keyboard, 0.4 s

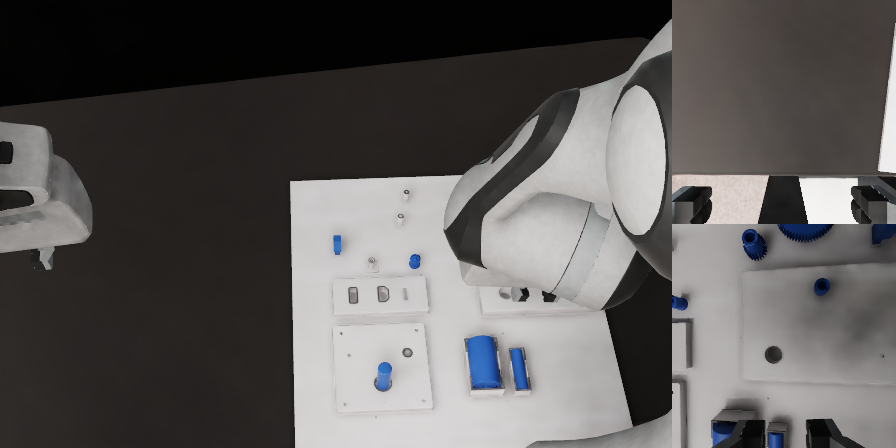R 229 879 498, -13 99 -2, 99 13 5, 23. L -304 655 399, 0 100 -2, 99 0 16, 78. Camera 963, 0 83 56, 100 0 0

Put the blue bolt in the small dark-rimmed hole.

R> d11 f3 w54 i1 l4 z2
